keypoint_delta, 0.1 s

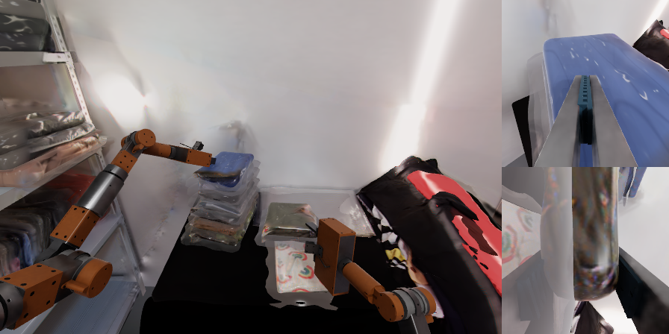R 173 482 549, -26 24 94, 4 -97 25, 42. L -143 349 785, 61 46 64, 76 -12 -64, 0. Base. Camera 632, 0 43 90, 100 0 0

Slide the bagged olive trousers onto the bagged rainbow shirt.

R522520474487490496485525490 L500502500500502500500502500 B500500500
